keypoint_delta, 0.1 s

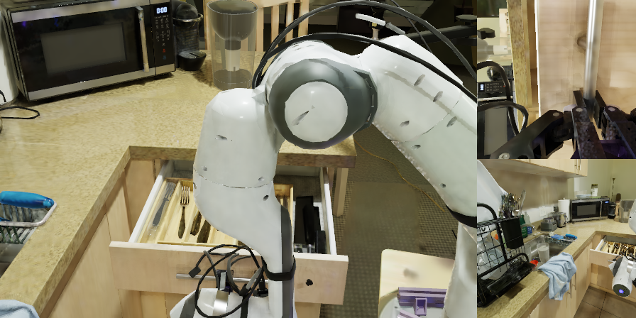R -22 746 823, 9 18 98, 0 98 -18, 13. Camera 646, 0 49 87, 100 0 0

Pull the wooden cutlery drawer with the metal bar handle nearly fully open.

R500499492499511499499486504
